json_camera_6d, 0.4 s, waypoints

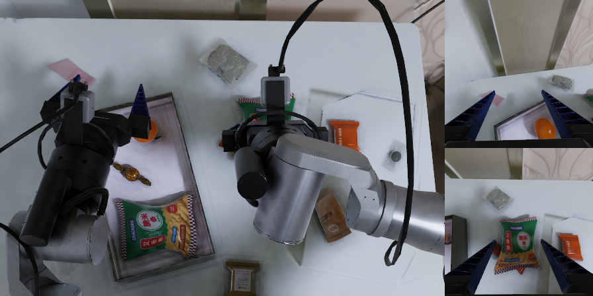R 81 -40 903, -3 -37 93, 100 -4 1, 99. L -187 -105 871, 14 -83 54, 99 15 -2, 103. Camera 913, 0 -28 -96
{"right": {"position": [0.081, -0.040, 0.903], "rotation": [-0.028, -0.930, -0.368, 0.999, -0.035, 0.013], "gripper": 0.099}, "left": {"position": [-0.187, -0.105, 0.871], "rotation": [0.067, -0.537, -0.841, 0.988, 0.152, -0.018], "gripper": 0.103}}

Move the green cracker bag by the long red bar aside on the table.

{"right": {"position": [0.080, -0.032, 0.932], "rotation": [-0.026, -0.930, -0.367, 0.999, -0.034, 0.016], "gripper": 0.096}, "left": {"position": [-0.187, -0.105, 0.871], "rotation": [0.067, -0.537, -0.841, 0.988, 0.152, -0.018], "gripper": 0.103}}
